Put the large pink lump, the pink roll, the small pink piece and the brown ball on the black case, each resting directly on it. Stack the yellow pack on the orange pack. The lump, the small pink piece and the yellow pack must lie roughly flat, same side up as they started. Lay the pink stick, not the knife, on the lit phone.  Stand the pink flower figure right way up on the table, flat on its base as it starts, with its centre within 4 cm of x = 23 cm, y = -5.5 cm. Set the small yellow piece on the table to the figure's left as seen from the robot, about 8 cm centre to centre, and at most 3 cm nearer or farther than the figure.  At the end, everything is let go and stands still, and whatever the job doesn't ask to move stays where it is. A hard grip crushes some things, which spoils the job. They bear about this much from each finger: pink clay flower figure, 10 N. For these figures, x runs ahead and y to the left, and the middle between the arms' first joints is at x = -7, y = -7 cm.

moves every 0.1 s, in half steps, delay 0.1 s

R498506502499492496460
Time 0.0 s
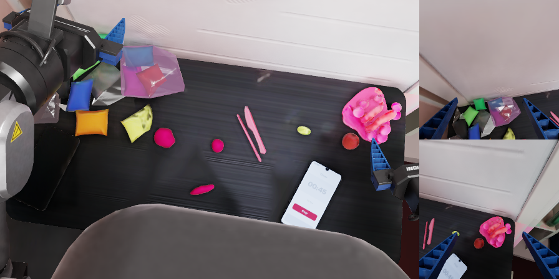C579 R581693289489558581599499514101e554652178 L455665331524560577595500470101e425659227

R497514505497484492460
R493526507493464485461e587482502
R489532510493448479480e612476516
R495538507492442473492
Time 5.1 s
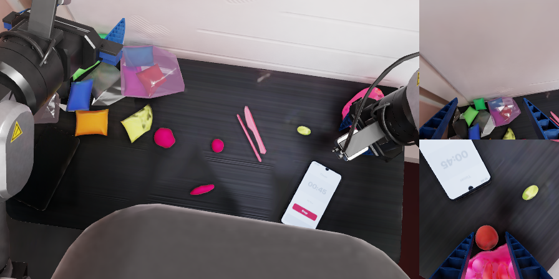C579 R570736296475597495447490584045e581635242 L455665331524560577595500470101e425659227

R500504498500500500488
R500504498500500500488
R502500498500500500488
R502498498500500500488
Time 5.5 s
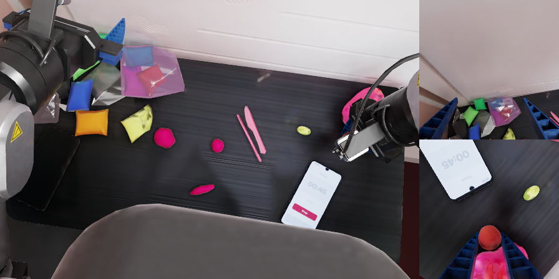C579 R570736296474597495447490584029e581635242 L455665331524560577595500470101e425659227

R502500498500500500488
R502500500500500500488
R502498500500500500494
R502498500500500500494
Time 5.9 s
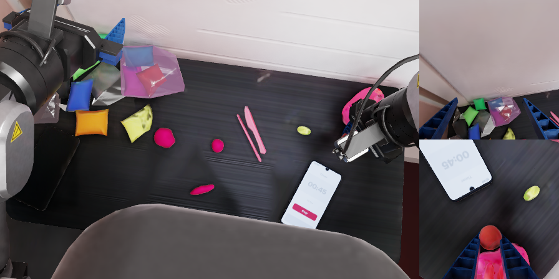C579 R570736296474597495446490584026e582635241 L455665331524560577595500470101e425659227

R502474500500500500494
R500448500500500500504
R502442502
R502448502
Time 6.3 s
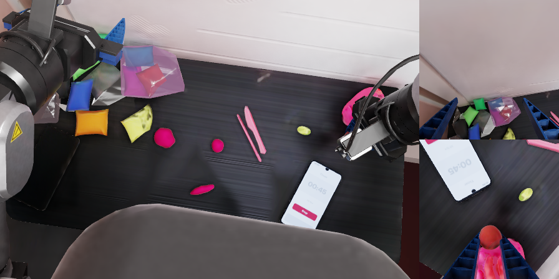C579 R570728296475597495447490584026e586633239 L455665331524560577595500470101e425659227

R500470502
R500490502
hold
hold
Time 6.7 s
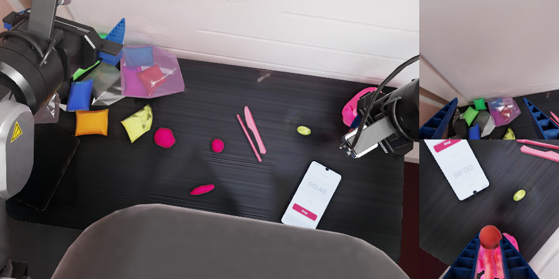C579 R571725296475597495446490584026e588632237 L455665331524560577595500470101e425659227

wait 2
R475498496
R448498492
R404498483499498504500
R372498474497498507500
R358498472499496508500
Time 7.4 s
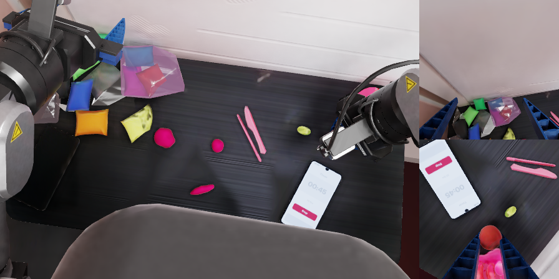C579 R554724293473596495448490585026e587635236 L455665331524560577595500470101e425659227

R360500472499496508500e477516506
R360498472498496511500e470516513
R360496474497496509500
R358496476499498508500
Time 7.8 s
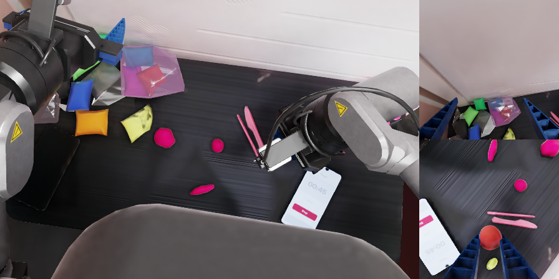C579 R526724288467594493449488585026e580639237 L455665331524560577595500470101e425659227

R356496473500496510500
R358496474500496510500
R358496474499498508500
R369498477499498506500
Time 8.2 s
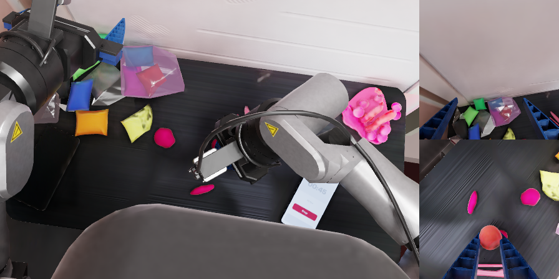C579 R498723283461592492449485585026e568644240 L455665331524560577595500470101e425659227

R381504479499498506500e435506523
R423526486e452502516
R460546492
R489550496
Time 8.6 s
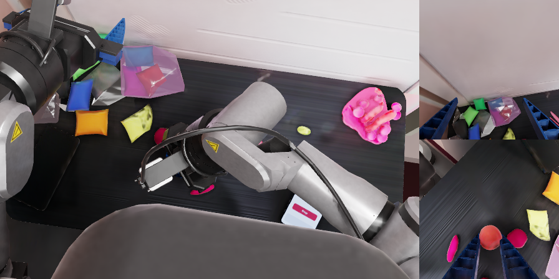C579 R481729280459591492449484584026e557646242 L455665331524560577595500470101e425659227

R495540497
R502530498
R500524498
R498516498
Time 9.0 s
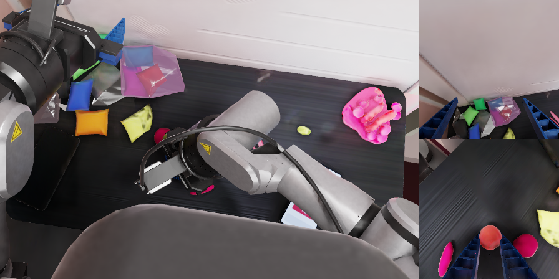C579 R481734280459591492448484584026e554647242 L455665331524560577595500470101e425659227

R497512496e499494508
R498508498e504494510
R504504501
R504502501
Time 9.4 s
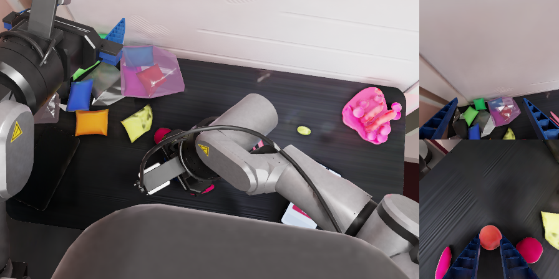C579 R480735280459591492449484584026e553647243 L455665331524560577595500470101e425659227

hold
hold
hold
R500500500500500500517
R500498500500500500517
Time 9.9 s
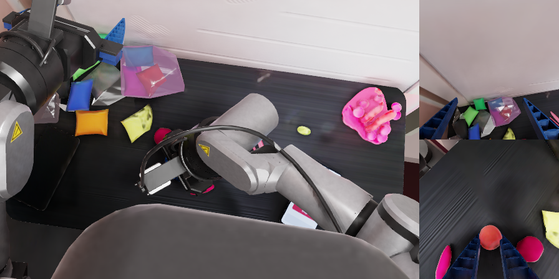C579 R480735280459591492449485584030e554646243 L455665331524560577595500470101e425659227

R500476500500500500511
R500456500
R503428504506486499500
R507408505510474496500
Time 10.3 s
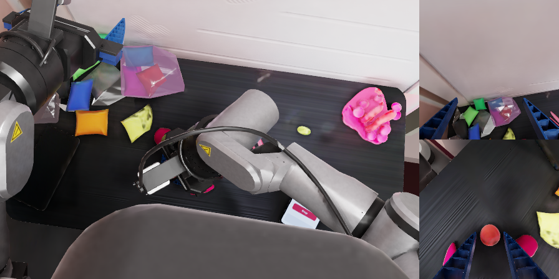C579 R481728279460591490445485582041e557644245 L455665331524560577595500470101e425659227

R520430511511466494500
R535464515511464494500e526464534
R557494515513456492500e527462532
R569504515516444489500
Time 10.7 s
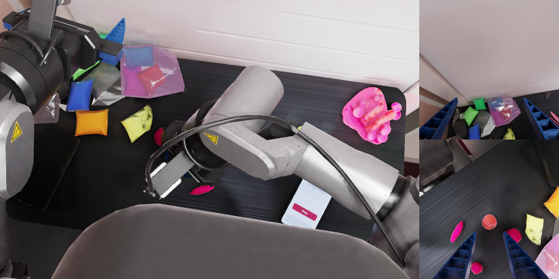C579 R488718281467593488424481562041e562638250 L455665331524560577595500470101e425659227

R571510515516442487500
R569510515516444487500
R567510515516444487500
R567510513516442487500
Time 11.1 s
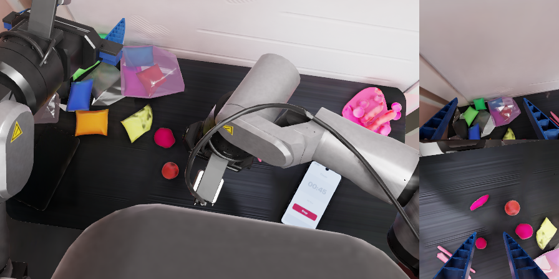C579 R502721284480597488404483522041e567633254 L455665331524560577595500470101e425659227

R567510513516442487500
R571510515516442487500
R573510514516444489500e534468507
R576512516515448490500e537470504
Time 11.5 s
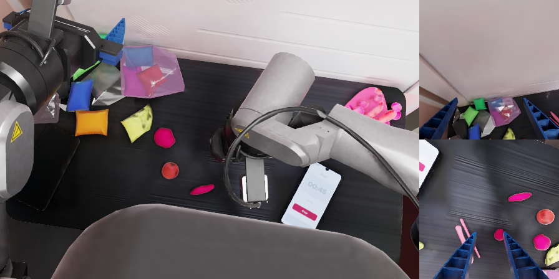C579 R515723286492599494403491478041e572629255 L455665331524560577595500470101e425659227

R563508512511462490500
R544506509507476495500
R521502505504488499500
R508502501
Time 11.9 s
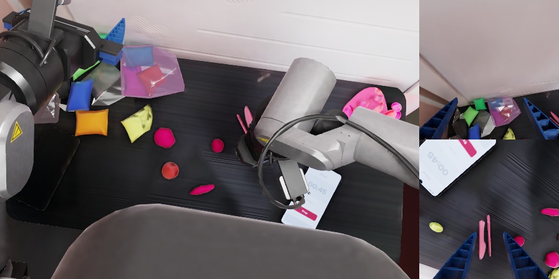C579 R525724288497600498409497458041e576625255 L455665331524560577595500470101e425659227

hold
hold
hold
hold
R497514494500500500474
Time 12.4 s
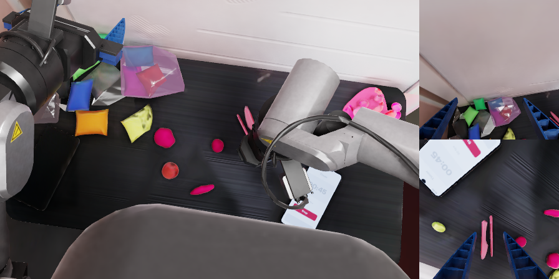C579 R525724288497600498409496458041e576626255 L455665331524560577595500470101e425659227

R498528490500500500474
R500540488500500498484
R501544492
R497540494
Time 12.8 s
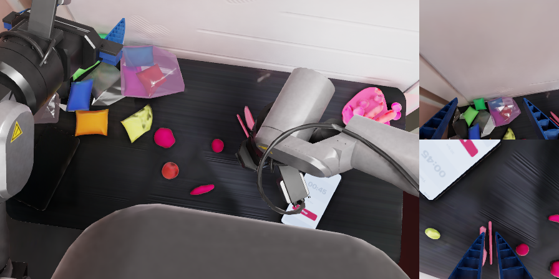C579 R525731287497600499409497458016e575628254 L455665331524560577595500470101e425659227

R500532498
R500524500
R502518500
R500514498
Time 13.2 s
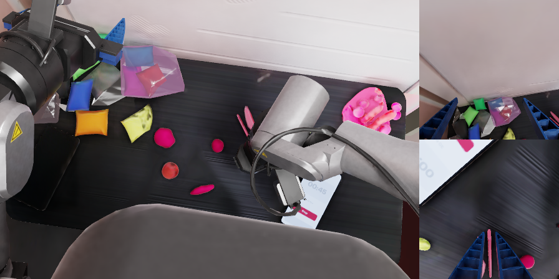C579 R525736287497600499409497458016e572631253 L455665331524560577595500470101e425659227

R500512498
R500508500
R500508498
R500500500
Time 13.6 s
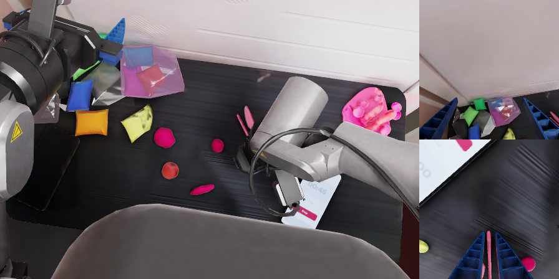C579 R524736287497600499409497458016e572631253 L455665331524560577595500470101e425659227

R500500500
R502494502
R500492502
R500494502
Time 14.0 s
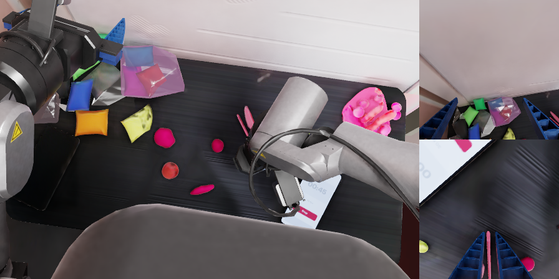C579 R524736286498600499409497458016e572631253 L455665331524560577595500470101e425659227

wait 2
R504502499
R506504497
R504504497
hold
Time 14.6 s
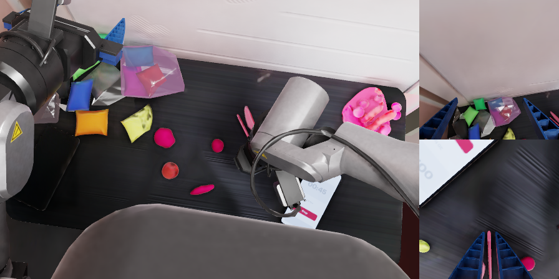C579 R525736286498600499409497458016e572631253 L455665331524560577595500470101e425659227

hold
hold
R500502500500500500484
R500502500500500500484
R500502500500500500494
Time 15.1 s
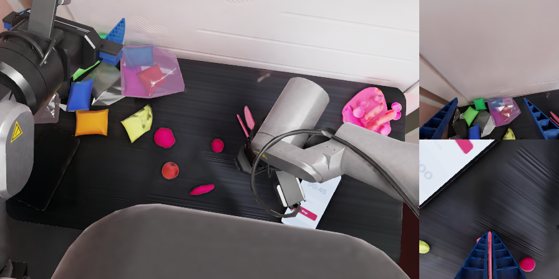C579 R525736286497600499409497458001e572631253 L455665331524560577595500470101e425659227

hold
R500482500
R500462500
R500452502
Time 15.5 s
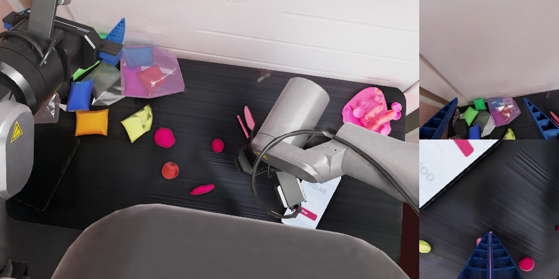C579 R525733285498600498409497458001e574630253 L455665331524560577595500470101e425659227

R499454504
R499474504
R497490505
R498496502
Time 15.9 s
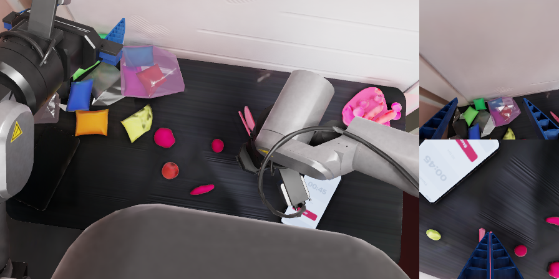C579 R525728286498600498409497458001e576627254 L455665331524560577595500470101e425659227

R498496502
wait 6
R511500482500508500499
R525500466500516500499
R548500433500534500499
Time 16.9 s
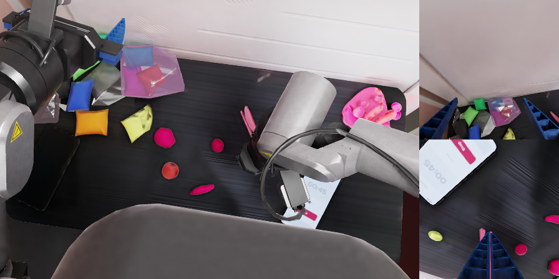C579 R527727283497600499407497464001e581626251 L455665331524560577595500470101e425659227

R561498413500552500499
R565500402498556500499
R562500407498556502499
R553500416498548502499
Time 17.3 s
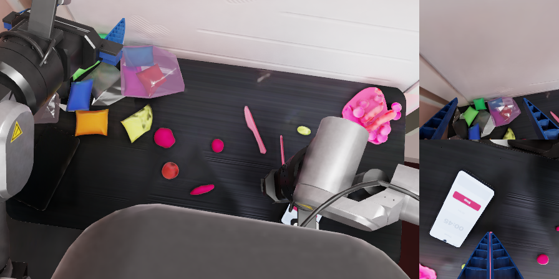C579 R540726267497600501400497504001e593626239 L455665331524560577595500470101e425659227

R549500425498540500499
R534510446498526500499
R524522462498516500499
R511526480498508502499
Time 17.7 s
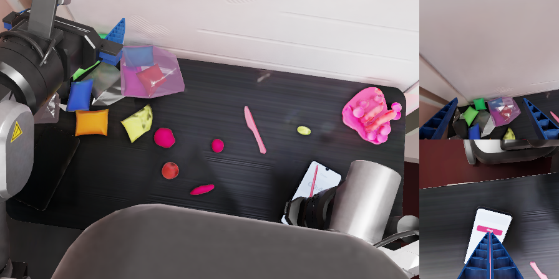C579 R547728256497600501403496525001e600625228 L455665331524560577595500470101e425659227

R507530491
R504526497e492518489
R499520496e492518489
R500514498
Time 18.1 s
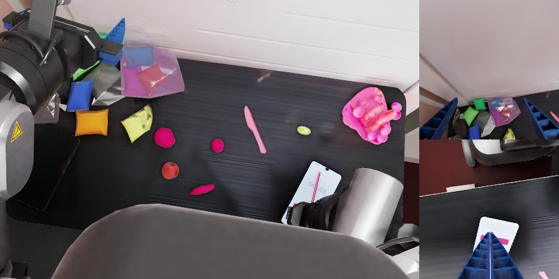C579 R548732255496600500403496526001e599627226 L455665331524560577595500470101e425659227

R500512498
R498508500
R498504498
hold
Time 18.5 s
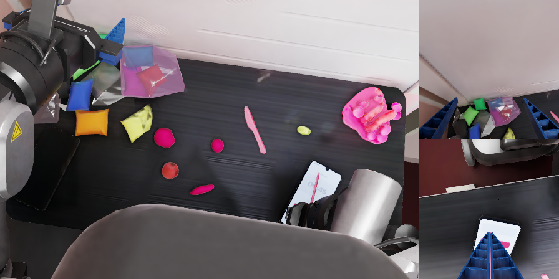C579 R548734255496600500404496526001e599628225 L455665331524560577595500470101e425659227

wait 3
R500502498500500500517
R500500500500500500517
R500478500500500500512
R500456500
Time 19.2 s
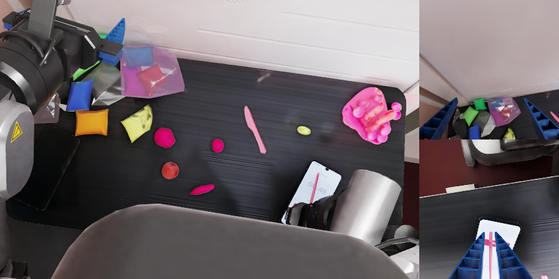C579 R547733254496600500403496526016e600626225 L455665331524560577595500470101e425659227

R512424510502508500500
R525404516502516500500
R561416537502526500500
R590436552502534500500
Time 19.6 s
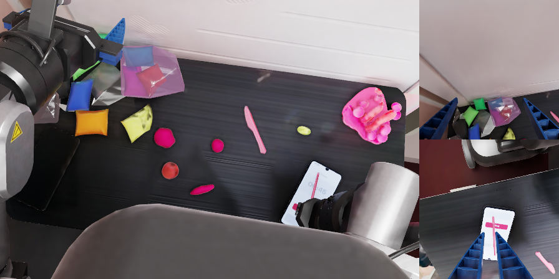C579 R552717256495600500407496536016e605617224 L455665331524560577595500470101e425659227

R605448560502536498500
R600452557502532498500
R574464545504522497500
R551476530504512497500e508480487
